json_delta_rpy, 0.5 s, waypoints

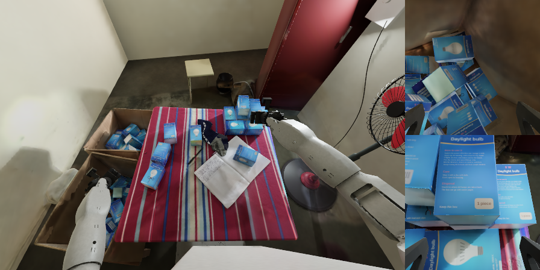R 739 -267 138, 70 -1 -71, -2 -100 0, 88. L 433 602 -71, 42 29 -86, 79 -59 19, 89. Base. Head 0 57. Camera 160 62 830, 55 0 -84, 0 -100 0

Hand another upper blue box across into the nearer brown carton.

{"right": {"position": {"x": 20.0, "y": 0.7, "z": -17.9}, "rotation": {"roll": 0.3, "pitch": 0.2, "yaw": 0.1}, "grip": 0.99}, "left": {"position": {"x": -0.1, "y": -0.1, "z": -0.1}, "grip": 1.00}, "head": {"pan": 0.0, "tilt": 0.1}}
